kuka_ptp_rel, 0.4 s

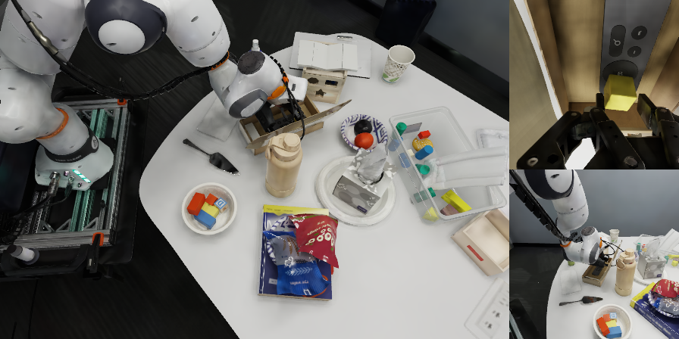R joints 4 41 5 -121 -17 193 2, 656 161 39, 47 19 -86, -37 93 0, 42. Camera 468 -508 918, 3 46 -88, 100 -6 0

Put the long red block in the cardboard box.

PTP_REL {A1 -2.51, A2 -9.96, A3 2.23, A4 -7.33, A5 -0.17, A6 -3.54, A7 1.19}
GRIP(41.0)
